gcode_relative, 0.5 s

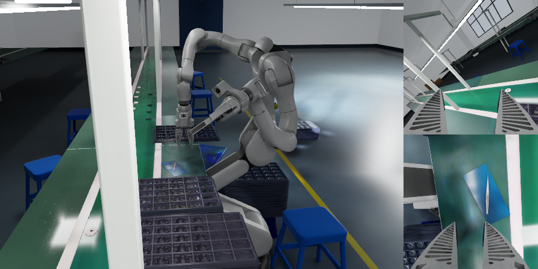R 393 -130 107, 0 -1 -100, 99 -11 0, 58. L 370 561 463, 72 66 -20, 43 -66 -61, 119. Camera 496 1720 851, -10 -93 -34, -99 11 0

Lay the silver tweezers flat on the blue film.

M2
